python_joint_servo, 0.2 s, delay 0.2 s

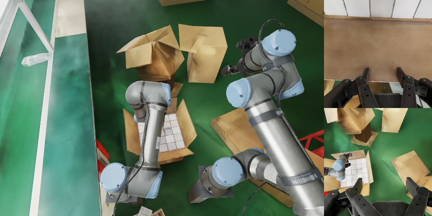R joints -72 -54 -111 -78 81 15, 375 -312 1162, 47 -1 -88, 0 -100 1, 88. L joints -100 -160 -99 27 104 162, 688 59 526, 63 14 -77, -21 98 0, 58. Camera -176 49 1725, 56 -3 -83, -5 -100 0
right.servo_j([-1.256, -0.951, -1.940, -1.354, 1.420, 0.256])
right.gripper.move(0.088)
left.servo_j([-1.748, -2.793, -1.728, 0.467, 1.812, 2.826])
left.gripper.move(0.058)

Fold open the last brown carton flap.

left.servo_j([-1.736, -2.806, -1.678, 0.429, 1.805, 2.836])
